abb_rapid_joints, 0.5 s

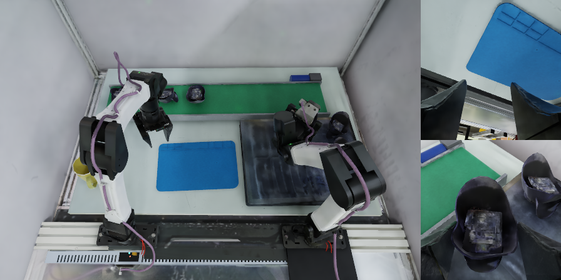R joints 20 94 37 31 60 23, 389 -313 115, 72 -66 -21, -67 -74 0, 74. L joints -14 113 97 -81 -4 -43, 308 218 120, -9 8 -99, 49 -87 -11, 56. Camera -173 9 950, 50 2 -86, 1 -100 -2
T_ROB_R: MoveAbsJ [19.9,94.0,37.2,30.7,60.0,22.6], vmax, fine, tool0;
T_ROB_R: g_MoveTo 74.4;
T_ROB_L: MoveAbsJ [-13.6,113.2,96.8,-80.8,-3.9,-43.0], vmax, fine, tool0;
T_ROB_L: g_MoveTo 56.0;

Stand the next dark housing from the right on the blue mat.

T_ROB_R: MoveAbsJ [19.9,97.8,34.7,34.6,58.3,22.7], vmax, fine, tool0;
T_ROB_R: g_MoveTo 61.8;
T_ROB_L: g_MoveTo 56.9;
